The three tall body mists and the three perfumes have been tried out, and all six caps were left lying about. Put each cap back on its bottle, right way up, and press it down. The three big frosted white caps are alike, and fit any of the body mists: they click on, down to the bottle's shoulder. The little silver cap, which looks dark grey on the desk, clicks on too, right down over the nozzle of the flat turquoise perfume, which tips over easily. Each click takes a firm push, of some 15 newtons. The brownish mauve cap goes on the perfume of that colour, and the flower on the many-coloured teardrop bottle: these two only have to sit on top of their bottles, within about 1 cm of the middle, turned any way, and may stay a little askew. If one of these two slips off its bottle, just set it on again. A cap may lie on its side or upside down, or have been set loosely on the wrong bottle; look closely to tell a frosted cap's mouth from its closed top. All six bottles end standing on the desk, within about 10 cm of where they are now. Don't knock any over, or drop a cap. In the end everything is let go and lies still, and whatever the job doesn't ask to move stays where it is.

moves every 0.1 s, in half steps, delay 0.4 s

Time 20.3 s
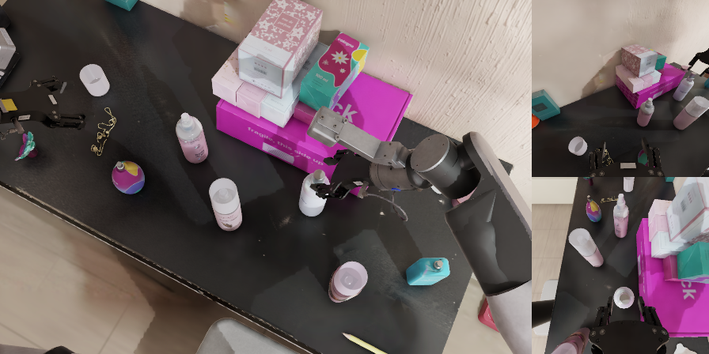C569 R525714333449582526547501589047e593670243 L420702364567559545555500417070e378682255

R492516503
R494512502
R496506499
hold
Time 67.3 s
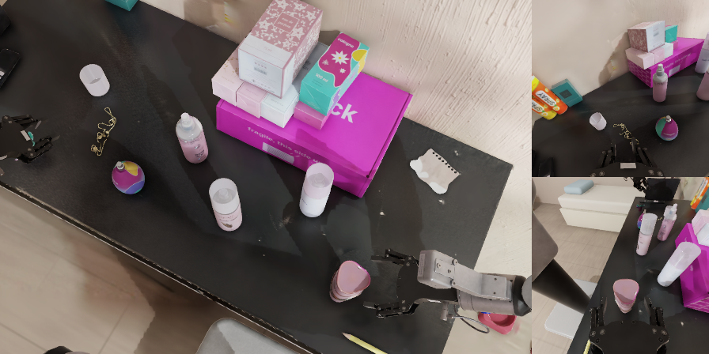C569 R546717286420557518523502597070e612675195 L399720358556552564559529425031e381688237

R503496501 L452546483516492509500
R501496502 L454542484513494508500
L455540486513496508500
R500496500 L458538489511496507500
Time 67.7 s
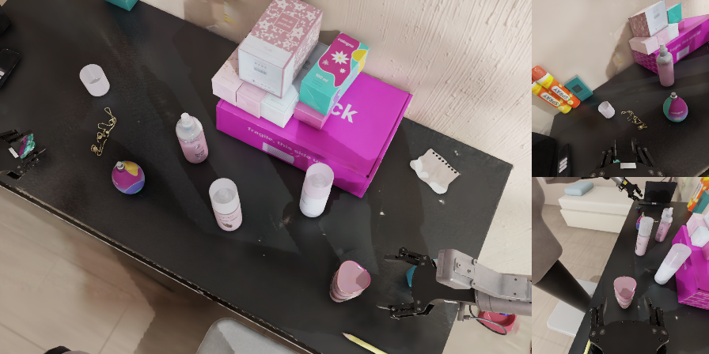C569 R549713286420557518523502597070e613672194 L388729355548548573559544432031e383691231

L467530490508496506500
Re502486499 L481518494505498503500
Re502484499 L484516495503498501500
L484514497503498501500
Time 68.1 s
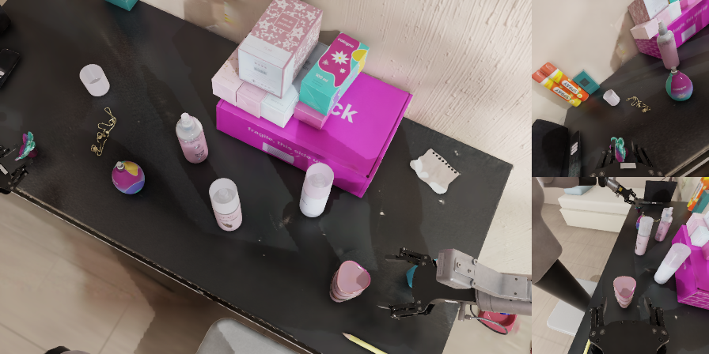C569 R549713286420557518523501597070e613671194 L380737352543544579558554438031e386694229

L484514497503498501500
L488512496503500501500
L490510497
L490508497503500501500
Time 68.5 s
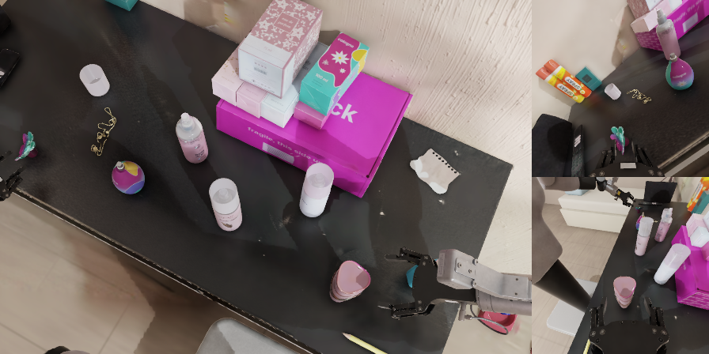C569 R549713286420557519523501597070e613670194 L376741351541542580557556441031e386696229

L491508499
Re503484501 L489508499503498501500
Re503484501 L494506500
hold
